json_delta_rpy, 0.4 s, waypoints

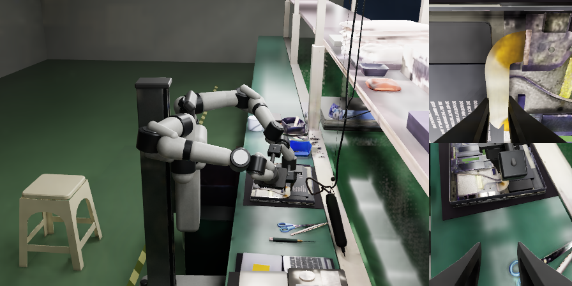R 346 -283 154, 25 73 -63, 95 -32 1, 35. L 428 -67 29, 1 0 -100, -99 15 -1, 17. Base. Camera 159 -1741 832, -1 94 -34, 100 1 0

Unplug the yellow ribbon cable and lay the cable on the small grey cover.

{"right": {"position": {"x": -0.2, "y": -0.4, "z": -0.6}, "rotation": {"roll": -0.1, "pitch": 0.0, "yaw": 0.0}, "grip": 0.40}, "left": {"position": {"x": -0.9, "y": 0.3, "z": 11.1}, "rotation": {"roll": -0.2, "pitch": 0.5, "yaw": -0.2}, "grip": 0.14}, "base": {"forward": -0.1, "left": 0.0, "turn_left": 0.0}}
